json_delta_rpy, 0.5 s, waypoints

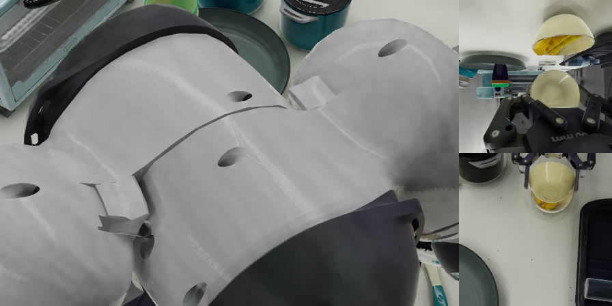R 534 -78 101, 1 94 -35, -100 1 0, 83. Camera 88 -243 833, 52 27 -81, 46 -89 0

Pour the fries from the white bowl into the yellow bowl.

{"arm": {"position": {"x": -0.4, "y": 4.7, "z": 11.4}, "rotation": {"roll": 1.5, "pitch": 0.1, "yaw": 0.4}, "grip": 0.83}}
